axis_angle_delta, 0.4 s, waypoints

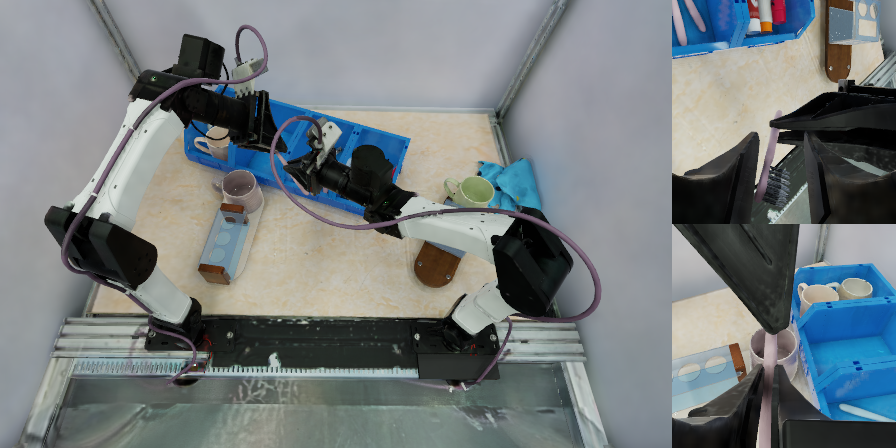R 295 75 277, 50 87 0, 87 -50 1, 9. L 317 100 312, 31 -71 -63, -41 -70 58, 32. Camera -184 -14 874, 49 -1 -87, 1 -100 2

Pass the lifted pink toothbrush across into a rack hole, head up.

right position: 0.0 0.0 0.0; rotation: 0.02 0.02 -1.00 0.3; gripper: 0.0
left position: 0.6 0.1 -0.9; rotation: 0.44 0.42 0.80 1.4; gripper: 0.0
